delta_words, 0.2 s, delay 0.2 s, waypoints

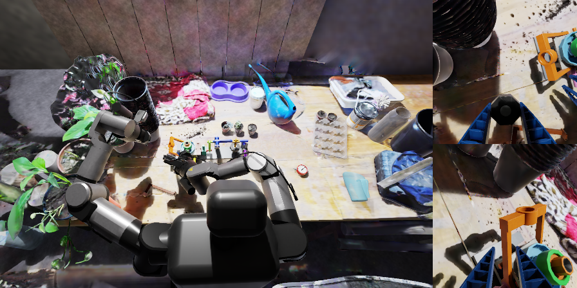R -196 1045 541, -49 55 68, 43 -53 74, 25. L -337 925 562, 8 94 34, 97 0 -22, 32. Camera 1154, 1 86 51, 100 -1 0

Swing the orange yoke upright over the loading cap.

R left 3 down 2 away 3 tipaway 0 open 1 L right 0 tipaway 0 close 32
